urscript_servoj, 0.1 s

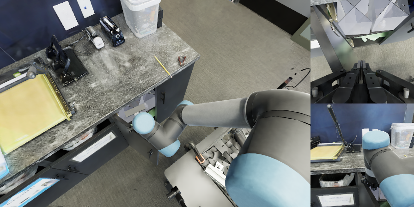R joints -162 -51 109 -165 -98 25, 577 295 333, 32 -5 -95, -13 -99 0, 1. Camera 298 384 1147, 37 -25 -89, -56 -83 0
servoj([-2.8203, -0.8915, 1.9068, -2.8860, -1.7139, 0.4278])
rq_move(251)

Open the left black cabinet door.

servoj([-2.7949, -0.8881, 1.9114, -2.9012, -1.7181, 0.4312])
rq_move(255)
